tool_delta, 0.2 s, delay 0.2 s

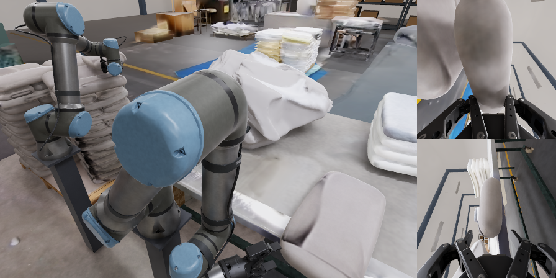R 195 658 402, 94 0 35, 0 100 0, 88. L -615 430 1653, -28 8 96, -6 -100 6, 50. Camera 685, 0 54 84, 100 1 0

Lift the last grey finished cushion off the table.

R501500514501500499499 L500500500500500500460
